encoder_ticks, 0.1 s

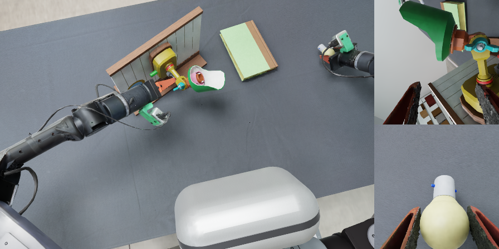R joints 15 116 -110 10 -20 -21, 546 -557 63, 67 16 -73, 29 -96 6, 41. L joints -33 136 -64 26 24 94, 493 42 278, 38 -82 -43, 18 52 -83, 51. Camera 164 69 1029, 26 -7 -96, -25 -97 0
2216,3366,800,2165,1818,1803,41,1668,3593,1322,2343,2317,3113,51

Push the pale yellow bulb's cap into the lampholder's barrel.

2271,3314,946,1984,1765,1908,22,1668,3593,1322,2343,2317,3113,50
